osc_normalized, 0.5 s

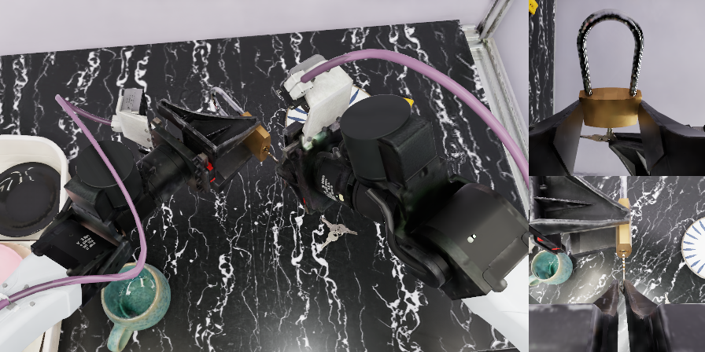R 305 -74 326, 67 55 -51, 57 -81 -13, 6. L 360 -28 310, 68 -72 -12, 8 -8 99, 57. Camera 55 -33 847, 41 -2 -91, -9 -100 -1

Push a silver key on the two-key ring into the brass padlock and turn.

[0.002, -0.005, 0.000, 0.000, 0.000, 0.000, 1.00, -0.029, -0.030, 0.000, 0.000, 0.000, -0.017, 0.63]
